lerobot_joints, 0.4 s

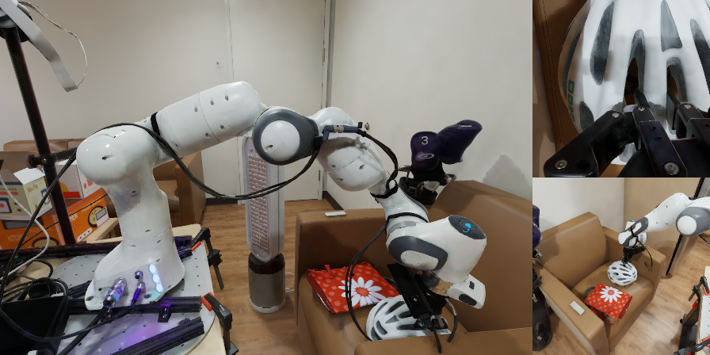R joints -20 70 -2 -72 22 138 -26, 656 -226 -81, 4 23 -97, 22 95 23, 19. Camera 100 -626 523, 30 90 -31, 95 -32 -3
{"j1.pos": -20.5, "j2.pos": 70.2, "j3.pos": -1.8, "j4.pos": -72.4, "j5.pos": 22.2, "j6.pos": 137.7, "j7.pos": -25.5, "grip.pos": 22}

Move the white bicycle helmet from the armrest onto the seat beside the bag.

{"j1.pos": -20.5, "j2.pos": 71.1, "j3.pos": -1.8, "j4.pos": -71.5, "j5.pos": 22.2, "j6.pos": 137.4, "j7.pos": -25.5, "grip.pos": 0}
